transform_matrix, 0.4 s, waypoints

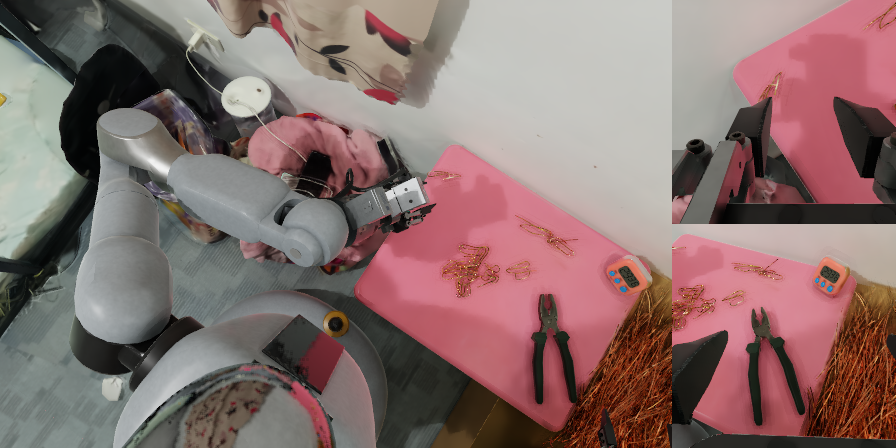R 293 -449 861, 74 33 -59, 38 -92 -3, 98. L 427 -3 750, 68 -37 -63, -53 -85 -7, 43. Camera 154 7 1669, 14 10 -98, 58 -81 0
right matrix: 0.555 0.384 0.738 0.293 0.205 -0.923 0.327 -0.449 0.806 -0.030 -0.591 0.861; gripper: 0.098
left matrix: 0.510 -0.528 0.679 0.427 -0.383 -0.846 -0.370 -0.003 0.770 -0.072 -0.634 0.750; gripper: 0.043

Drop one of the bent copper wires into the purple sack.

left matrix: 0.578 -0.741 0.342 0.395 -0.657 -0.671 -0.344 -0.150 0.485 -0.026 -0.874 0.698; gripper: 0.042
